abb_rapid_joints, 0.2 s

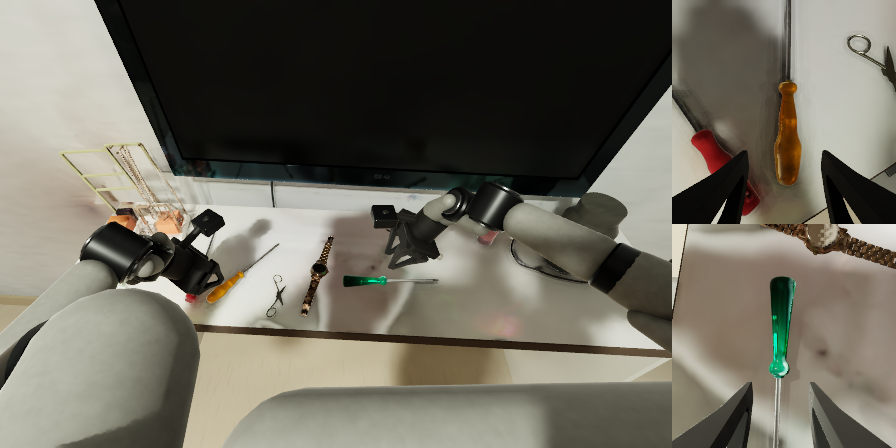R joints -23 41 -39 -107 -10 28 -67, 488 -65 87, -3 50 -86, 100 6 -1, 35. L joints 16 60 12 -130 20 58 -39, 461 304 77, 38 -28 -88, -60 -80 -1, 46. Torso joints 635. Base. Camera 63 61 628, 70 -1 -72, -2 -100 0
T_ROB_R: MoveAbsJ [-23.3,41.3,-38.9,-107.3,-10.4,27.5,-66.9], vmax, fine, tool0;
T_ROB_R: g_MoveTo 35.0;
T_ROB_L: MoveAbsJ [15.8,60.0,11.6,-129.6,19.7,57.6,-39.2], vmax, fine, tool0;
T_ROB_L: g_MoveTo 46.1;
Set_torso [635.0];
Set_base [0.0,0.0,0.0];

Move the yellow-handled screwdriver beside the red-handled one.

T_ROB_R: g_MoveTo 35.9;
T_ROB_L: MoveAbsJ [16.0,60.1,11.6,-129.7,19.7,57.6,-39.3], vmax, fine, tool0;
T_ROB_L: g_MoveTo 46.9;
Set_base [-0.1,0.0,0.0];
